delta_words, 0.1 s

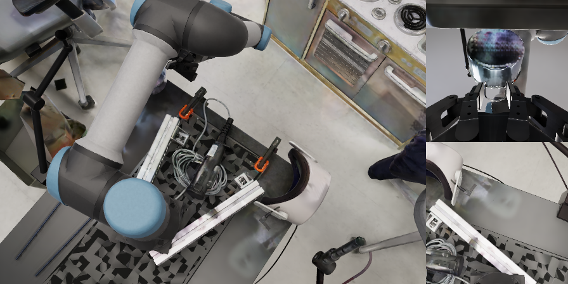R -134 985 569, -46 -67 -58, 79 0 -62, 32. Camera 1073, 0 95 32, 100 0 0

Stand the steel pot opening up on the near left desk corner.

R left 1 down 15 near 2 tipaway 0 close 32
